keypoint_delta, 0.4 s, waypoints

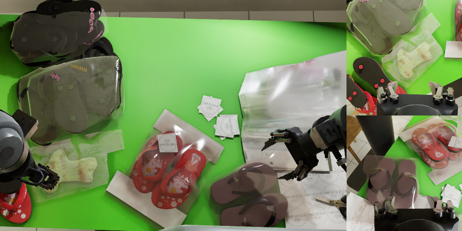R 226 967 128, -40 90 -19, -47 -2 88, 72. L -287 921 99, -2 100 -3, 87 0 -50, 71. Camera 1086, 0 97 24, 100 0 0

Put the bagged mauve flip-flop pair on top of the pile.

R541530503482492491492495506 L500500500503500498496500502
